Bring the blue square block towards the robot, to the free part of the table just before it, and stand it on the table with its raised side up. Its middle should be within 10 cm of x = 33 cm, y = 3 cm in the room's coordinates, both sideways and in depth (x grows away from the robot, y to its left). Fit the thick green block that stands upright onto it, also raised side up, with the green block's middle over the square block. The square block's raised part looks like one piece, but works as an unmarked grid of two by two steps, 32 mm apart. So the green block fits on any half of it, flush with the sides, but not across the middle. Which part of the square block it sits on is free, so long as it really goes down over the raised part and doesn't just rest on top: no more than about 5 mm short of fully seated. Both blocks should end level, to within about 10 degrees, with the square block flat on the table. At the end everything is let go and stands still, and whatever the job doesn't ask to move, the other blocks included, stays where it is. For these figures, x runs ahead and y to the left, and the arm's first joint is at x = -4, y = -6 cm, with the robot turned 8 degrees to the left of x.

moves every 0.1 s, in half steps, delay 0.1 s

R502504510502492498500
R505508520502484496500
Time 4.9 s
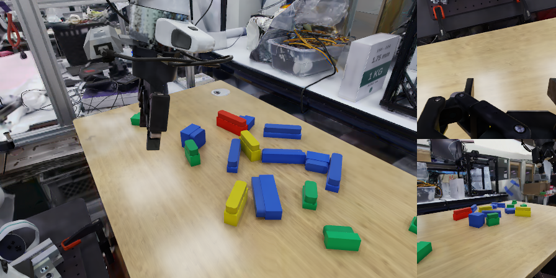C533 R472568349476596487464504593088e395457296

R510518546506464490500
R515526565509448486500
R520536585511432481500
R522540593513424479500
R524544597517418481500
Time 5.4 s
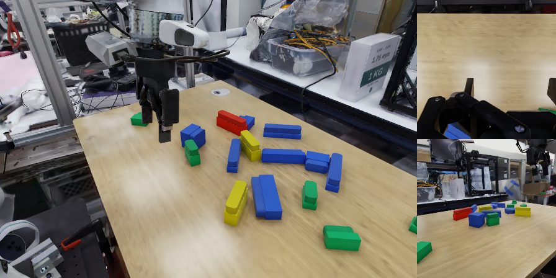C533 R474572362488599488439502579088e398457298

R526544599519416483500
R528544599519414485500
R528544599521414485500
R528546601523412487500
R527546603524412491500
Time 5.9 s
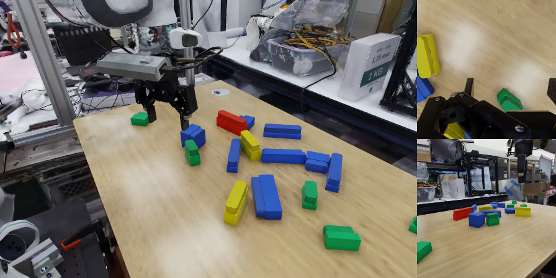C533 R477579379501600499409501542088e405457304

R527544603526416497500
R527542603526420499500
R531538603524424501500
R532538601524426503500
R533538603522428505500
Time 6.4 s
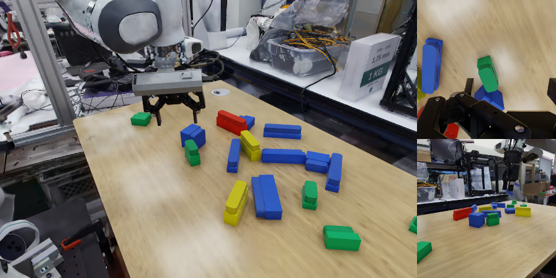C533 R480587396499599515400500492088e414458313

R533540603522428507500
R535544607522426507500
R531548609523422511500
R529552611523420515500
R529556613523420519500
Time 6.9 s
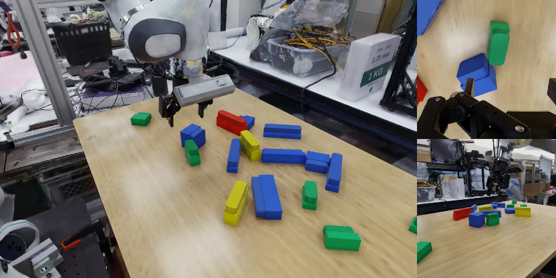C533 R483595414483596524417500444088e427465328

R530556601519430517500
R530556591517440517500
R523544569513460513500
R518530551510474510500
R513512533508486506500
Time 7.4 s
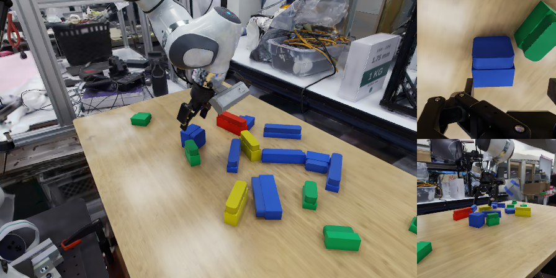C533 R486605426468592522440499420088e439475339

R509498522506492504500
R505488514504494504500
R502486510504496504500
R502488508504496504500
R504490506
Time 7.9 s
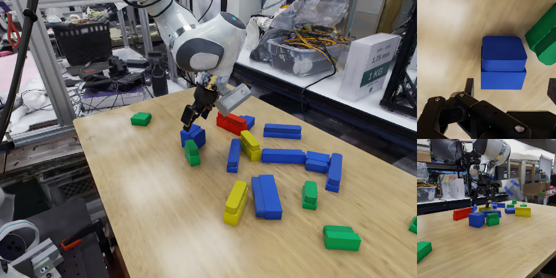C533 R487606429466591522443499418088e442479342

R504492506
R502496504
hold
R498502504
hold
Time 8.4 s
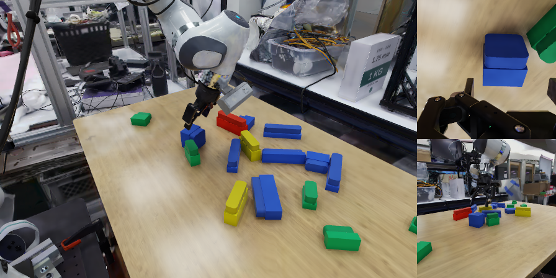C533 R487605429465591523444500417088e443479341

hold
hold
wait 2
R498508502500502500493
R494518504500504500493
R487544513500504500495
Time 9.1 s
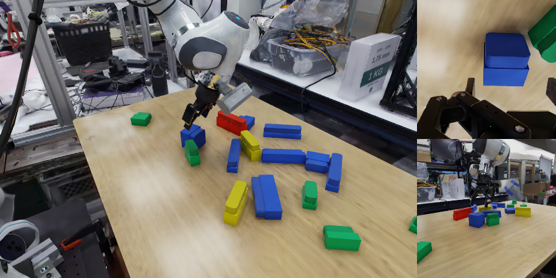C533 R487605430464590524444500417083e443479342

R481566519500506498500
R479576521500504496500
R479578521
R485558515
R493538512
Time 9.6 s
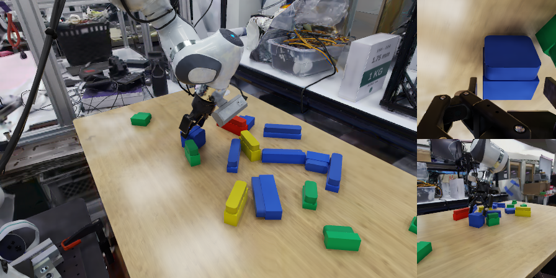C533 R483616432463590524443498418081e446483345

R500516510500502496460
R504504508502502496460
R506500506502502494460
R504502504500502494460
R504502502500502494460
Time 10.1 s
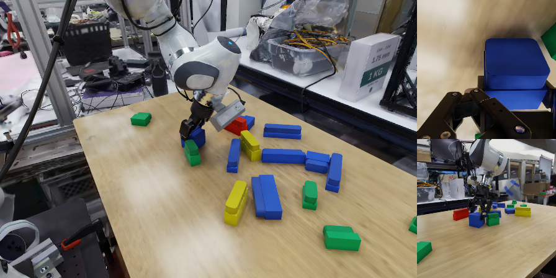C533 R482619433463590524442498418063e447485347

R504502502500502496460
R502502502500500496460
hold
hold
R500504496
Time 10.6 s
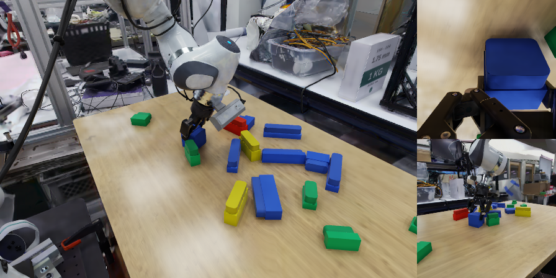C533 R483619434465590525442500418063e446485347

R500504496
R500484494496500496490
R500462494494500492490
R501418488485496479490
R501374480476494465490
R496344454466492449490
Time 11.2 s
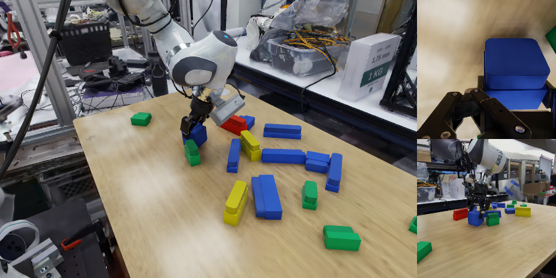C533 R484615435470593522444501417063e443483346

R487332427457490440490
R479360385455490436490
R478394355457492434490
R479440333459494436490
R482474323463494438490
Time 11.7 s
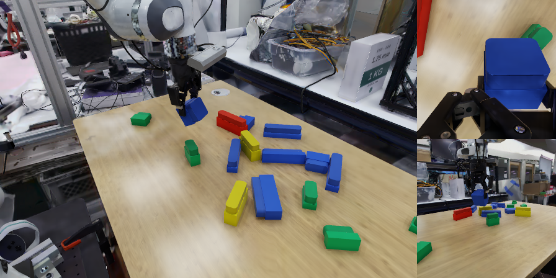C533 R484590422512599495453501412063e425468336

R484500323465494437490
R486514326469494437490
R487528334471492435490
R489536340473492433490
R492552354475490429490
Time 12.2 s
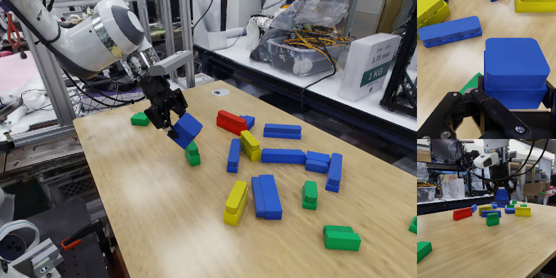C533 R481596393550583476460498408063e417463329

R496564368475490427490
R500584400477490427490
R505604430479490429490
R511604468486490445490
R516600493492492458490
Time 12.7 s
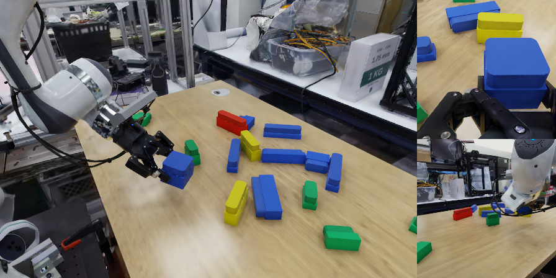C533 R478610372577556469465497406063e416467338

R521570513499494472490
R525540523503498480490
R525512525505498486490
R523494525505498488490
R519488521506498490490
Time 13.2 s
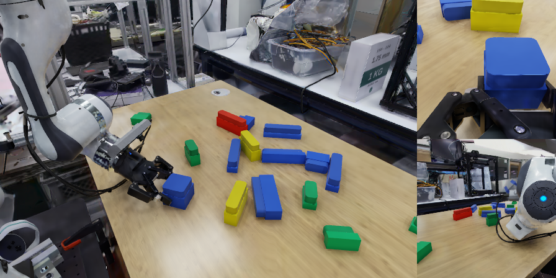C533 R478623370583545468466496406063e418479355

R517488517506498490490
R517488515506498490490
R515488513504498490490
R513492511504498492490
R506496508
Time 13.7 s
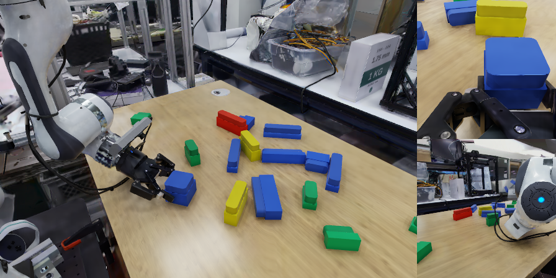C533 R480621372585543470467499406063e418479355

R504500504
hold
hold
hold
hold
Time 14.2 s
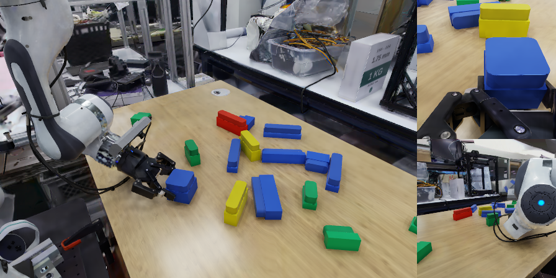C533 R480621372586542470467500406063e418480356

hold
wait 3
R500508500
R500518500
R500518500500500502524
R500516500500500502524
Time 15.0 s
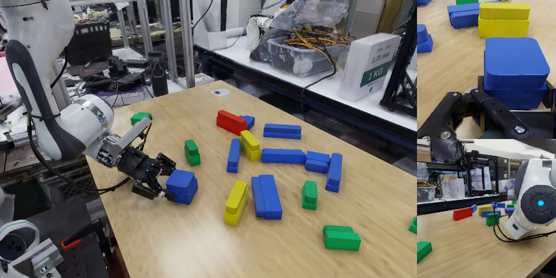C533 R480622372586542470467500406063e418480356

R500512502500500502524
R500510502502500502517
R498508502502500502508
R498508500
R498506500
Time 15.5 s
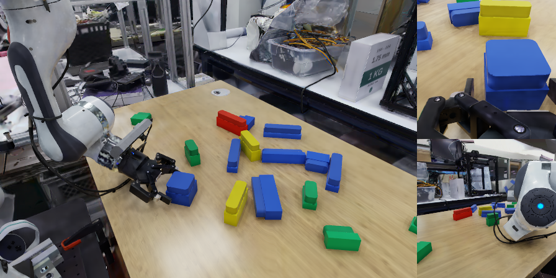C533 R480623372586542470467500405088e418481357

R498506500
R500504500
hold
hold
hold
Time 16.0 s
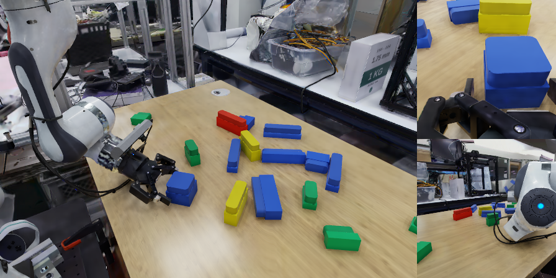C533 R480624372586543470467500406088e418480356

R494486502
R490470504
R476434511502494510500
R465396516505488518500
R459362526508476538500
R457338528508468552500
R471342533509462560500
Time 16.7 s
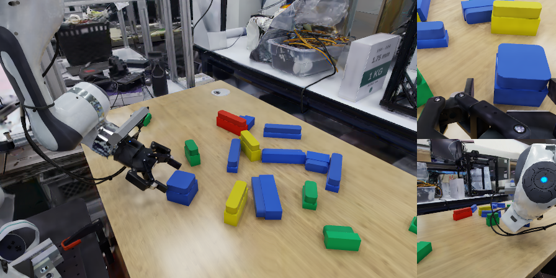C533 R476613380581555480476500403088e416471343

R484356535509462560500
R496388538505464558500
R502420546502464554500
R506452556498466550500
R513472563496468548500
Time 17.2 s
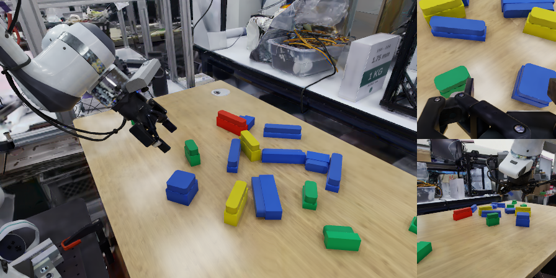C533 R477593391559581499498500400088e414459316

R517492567496470544500
R521504569496470540500
R525520567494470538500
R525532565494472536500
R525542561492472536500
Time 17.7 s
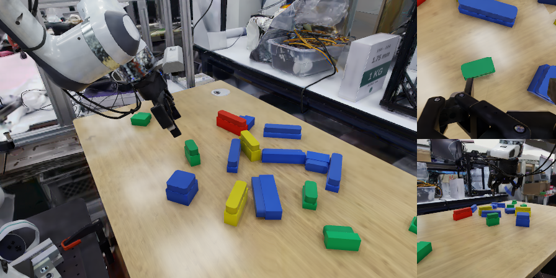C533 R480592400538592504512500401088e416459317

R525550559492470536500
R522562553490468538500
R518572551490468538500
R508576540488470537500
R499574530488472535500
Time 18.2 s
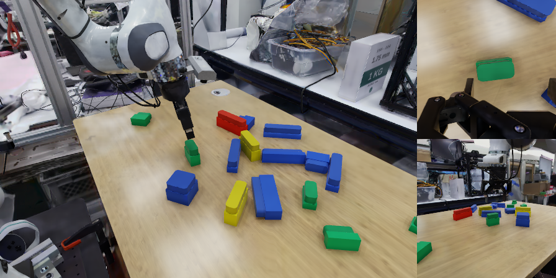C533 R485601408516599504527500404088e423464330

R493558522489478529500
R491540518493482522500
R487520517497488516500
R485506515499490512500
R482498511500492508500
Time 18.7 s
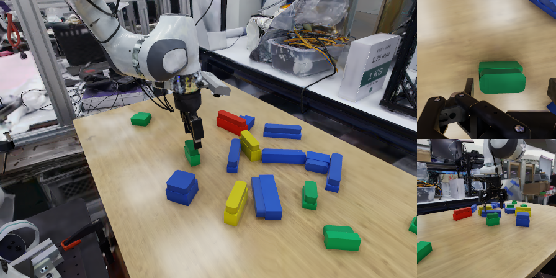C533 R487611410503600500536499407088e430470338

R480494509500494508500
R480496507500494508500
R480496507500496508500
R486496505500496506500
R490496502
